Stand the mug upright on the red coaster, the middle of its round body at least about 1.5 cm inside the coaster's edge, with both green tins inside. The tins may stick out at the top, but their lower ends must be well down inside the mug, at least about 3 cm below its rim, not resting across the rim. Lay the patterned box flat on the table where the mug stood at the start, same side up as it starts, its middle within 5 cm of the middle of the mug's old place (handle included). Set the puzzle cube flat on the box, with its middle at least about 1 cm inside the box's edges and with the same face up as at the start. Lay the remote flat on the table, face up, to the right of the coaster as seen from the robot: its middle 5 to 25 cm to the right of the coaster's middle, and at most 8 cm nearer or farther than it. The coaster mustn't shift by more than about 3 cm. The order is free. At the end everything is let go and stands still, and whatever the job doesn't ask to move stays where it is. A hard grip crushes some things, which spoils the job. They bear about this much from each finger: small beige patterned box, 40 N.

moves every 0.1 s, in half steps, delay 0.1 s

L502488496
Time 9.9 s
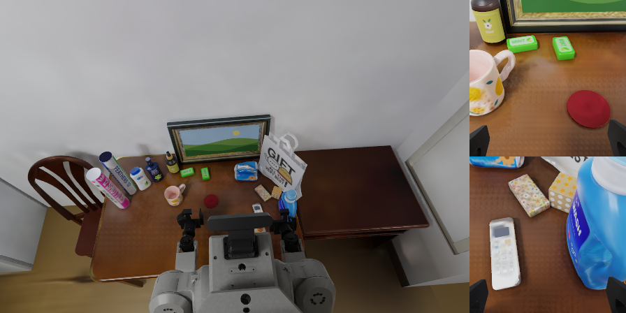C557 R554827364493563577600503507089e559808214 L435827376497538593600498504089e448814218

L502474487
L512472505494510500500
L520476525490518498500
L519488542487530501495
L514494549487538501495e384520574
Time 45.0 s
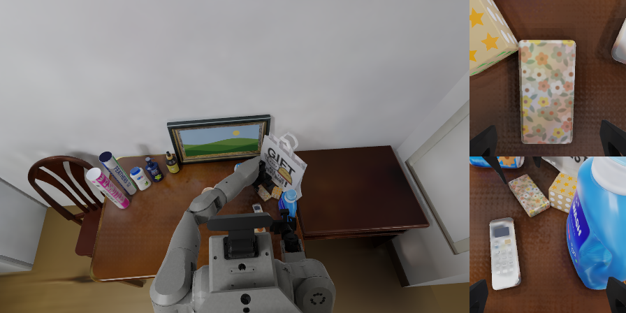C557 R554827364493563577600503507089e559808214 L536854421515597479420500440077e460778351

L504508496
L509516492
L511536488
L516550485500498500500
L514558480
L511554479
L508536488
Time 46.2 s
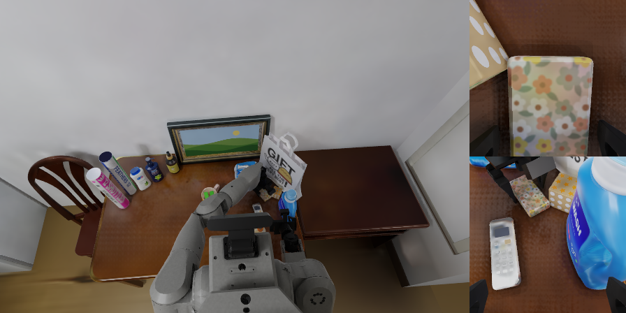C557 R554827364493563577600503507089e559808214 L538866418516596479421500439070e466780348

L501502499500500500491
L501502499500500500491
L503502497500500500491
L501502499500500500491
L500500500500500500491
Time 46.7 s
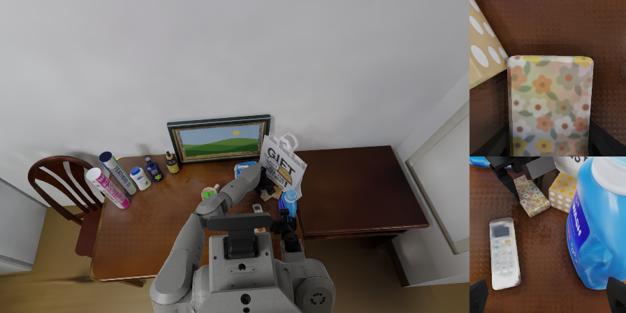C557 R554827364493563577600503507089e559808214 L538866418516597479421500439053e466780348

L500500500500500500491
L501500499500500500491
L500500500500500500492
L500500500500500500495
L500500500500500500495
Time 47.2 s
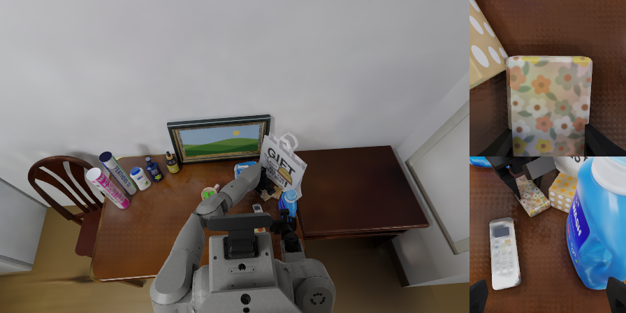C557 R554827364493563577600503507089e559808214 L538866418516597479421500439048e466780348

L500490500500500500506
L500480500
L497460500
L490448504
L474434510
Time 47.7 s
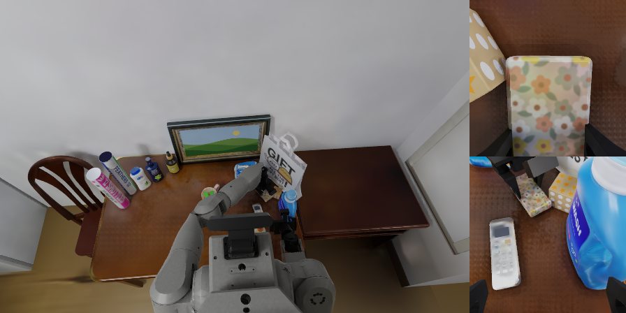C557 R554827364493563577600503507089e559808214 L539861417515596478420499440048e460780349

L460426512
L430424509501494499500
L405426508501490499500
L374432506500482500500e351484505
L352438506501476501500e340478496
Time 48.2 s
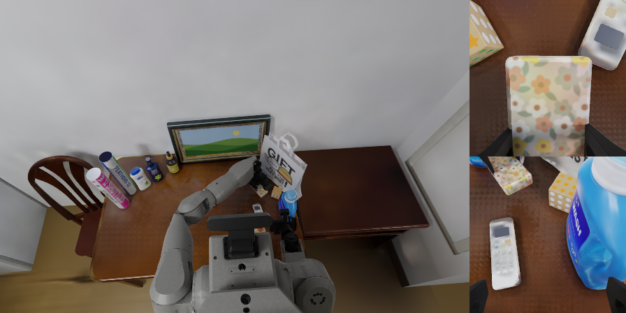C557 R554827364493563577600503507089e559808214 L526844417518596480423501436048e440778351

L335442505501470501500e334478483
L323446500501466501500e329480468
L310454498499462501500e327482454
L298458496499460501500e326480444
L286466496499456501500e327478433
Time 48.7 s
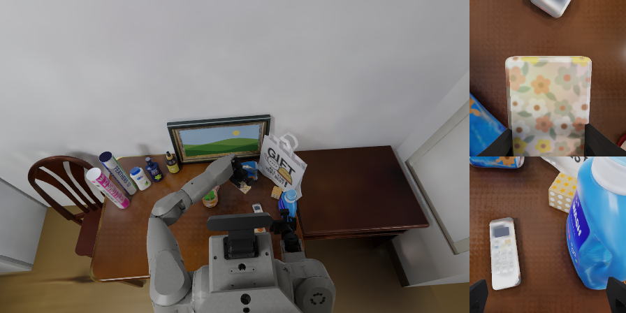C557 R554827364493563577600503507089e559808214 L498835418521597484437501422048e413775347

L280476491499456501500e330478421
L275484489499454501500e338476412
L271490488500454500500e345476405
L268498487501454501500e355476399
L270506486501454501500e367476396
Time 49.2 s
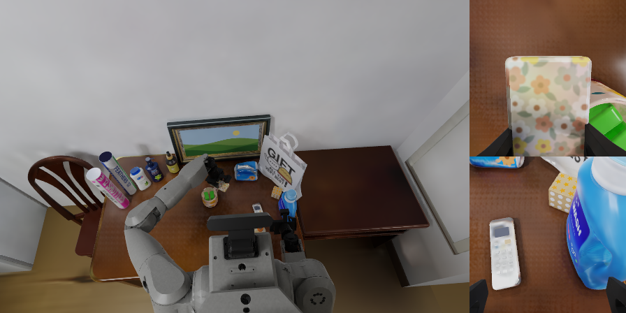C557 R554827364493563577600503507089e559808214 L464832417524596490458501409048e388772334

L276516484499454501500e382478399
L284524484499456501500e400480404
L298538485499462501500e420486414
L321548483497470503500e440490427
L355568482497484503500
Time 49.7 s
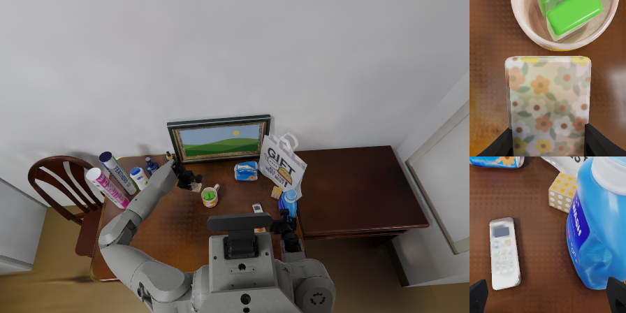C557 R554827364493563577600503507089e559808214 L420838415526597498486501401048e370769318

L386578487499492501500
L430586491
L454590493
L483570496
L503548497
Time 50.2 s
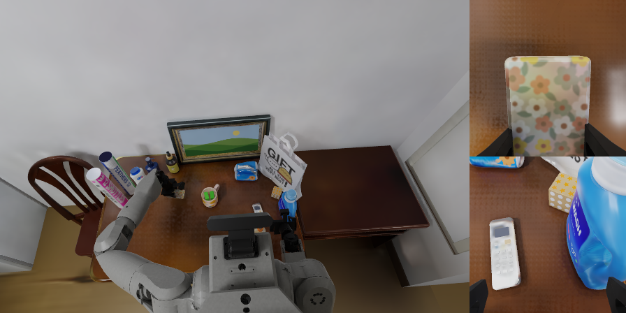C557 R554827364493563577600503507089e559808214 L401858413525597498491500400048e368772313

L508518500
L504500504
L500494506
L496496504
L497494505
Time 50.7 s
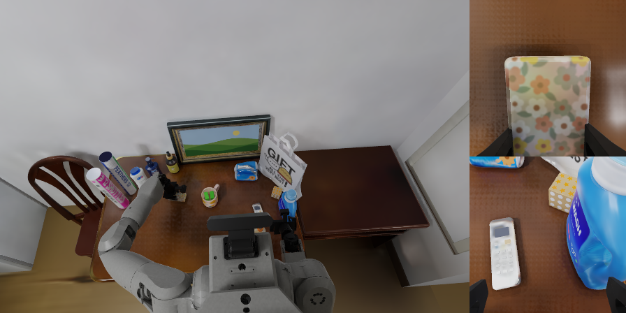C557 R554827364493563577600503507089e559808214 L403862412526597496489499401048e370774313

L498494504
L498496504
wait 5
L501514501500504500500
L501528501500506500500
L503532500
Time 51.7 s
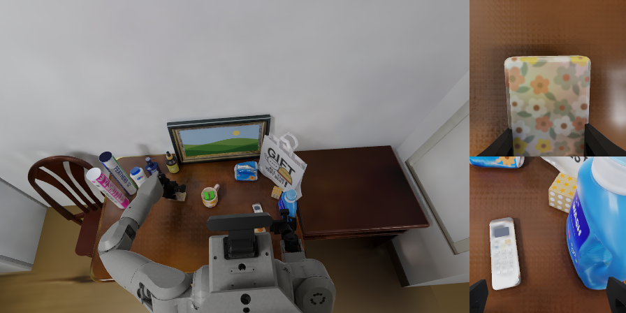C557 R554827364493563577600503507089e559808214 L402863413525597497488501401048e370774314

L510530496
L507518496499502499522
L506510495499500499523
L502506496499500501515
L502506496
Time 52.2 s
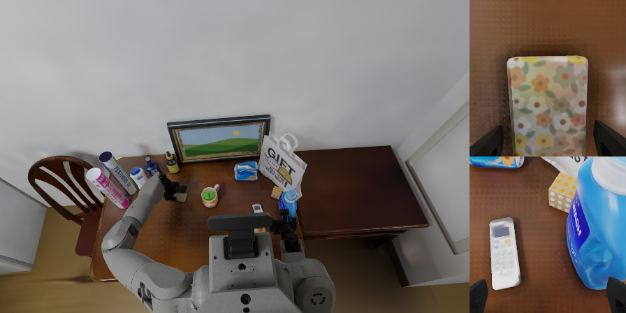C557 R554827364493563577600503507089e559808214 L403865414526597497487501401069e372775315

L502506496
L502506496
L500504497
L500504497
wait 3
L501488499
L500476500
L503442500
L500416500
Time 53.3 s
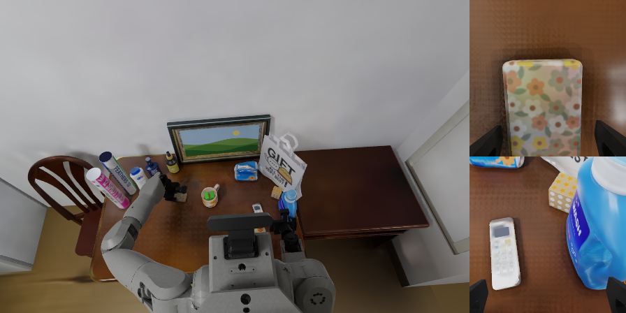C557 R554827364493563577600503507089e559808214 L404863412525597495486498401069e371774314

L528392510503500497500
L552388516
L593406511502502493500
L620426508499504487500
L636448507499506484506
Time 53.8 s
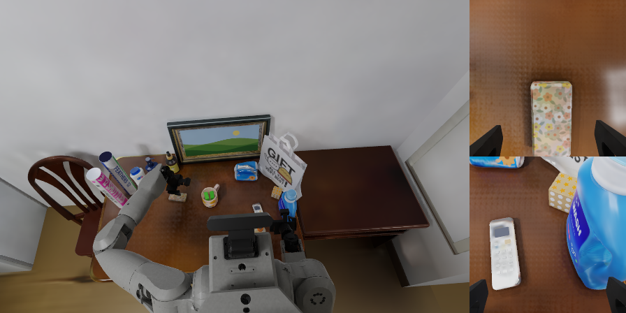C557 R554827364493563577600503507089e559808214 L418839414528596496487500401069e369770316

L643462506500508482506e546534531
L644470508498510480505e556540536
L647478508497510481500
L647486502495508483500
L648482507495508480500
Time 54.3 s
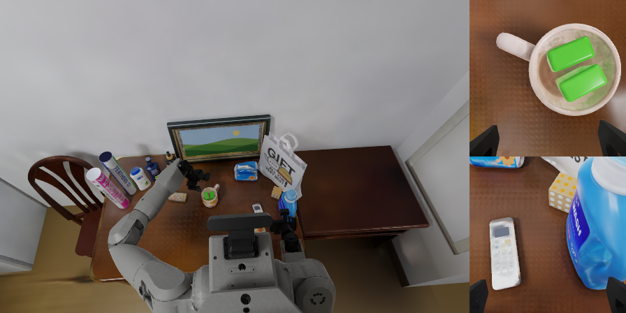C557 R554827364493563577600503507089e559808214 L453833416542590492481500402074e381777324

L644482511497508479500
L641486513496508477500
L642488512496508474505
L644490513496506474505
L644492511494506473505
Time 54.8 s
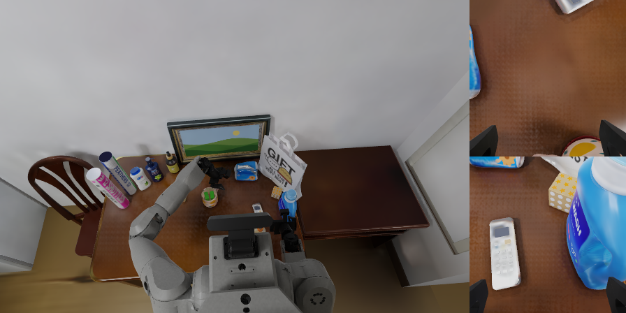C557 R554827364493563577600503507089e559808214 L487831418557580485475500403078e400784333

L645494509494508473500e610534527
L645500509494508476500e615530526
L650506505494508478500
L653516503494506484500
L605508500496504490500
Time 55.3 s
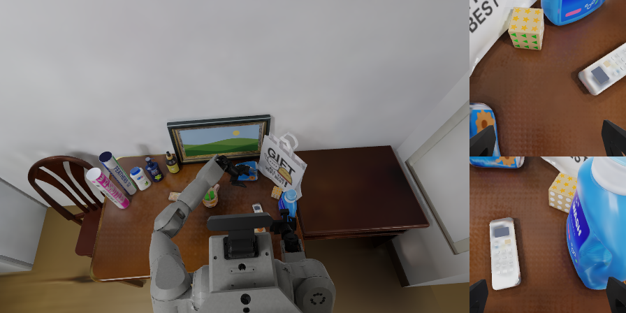C557 R554827364493563577600503507089e559808214 L519833421570568478470500404079e424789340

L603508501499502493500
L606520507
L621538507
L611548489
L589554485
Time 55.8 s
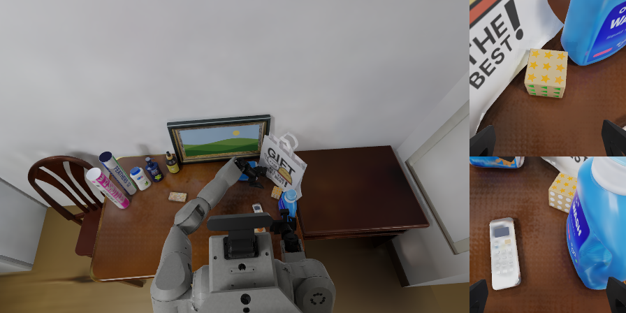C557 R554827364493563577600503507089e559808214 L545841421572566478470501405079e445789343

L550546490
L520538495
L506518500
L503504500
hold
